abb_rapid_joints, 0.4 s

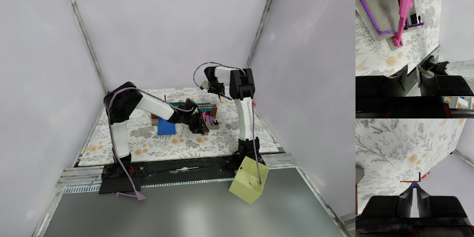R joints 10 130 111 -55 28 -51, 486 -318 99, 33 -41 -85, 75 -43 50, 9. L joints -63 101 55 6 6 -61, 168 -126 88, 26 -73 -63, -20 -68 71, 28. Camera -381 67 707, 73 -6 -69, -8 -100 0
T_ROB_R: MoveAbsJ [10.1,129.8,110.9,-55.4,28.5,-50.9], vmax, fine, tool0;
T_ROB_R: g_MoveTo 9.2;
T_ROB_L: MoveAbsJ [-62.9,100.7,55.2,6.3,6.3,-61.3], vmax, fine, tool0;
T_ROB_L: g_MoveTo 28.1;

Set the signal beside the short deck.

T_ROB_R: MoveAbsJ [13.6,109.6,91.1,-46.0,25.7,-32.9], vmax, fine, tool0;
T_ROB_R: g_MoveTo 0.0;
T_ROB_L: g_MoveTo 29.0;
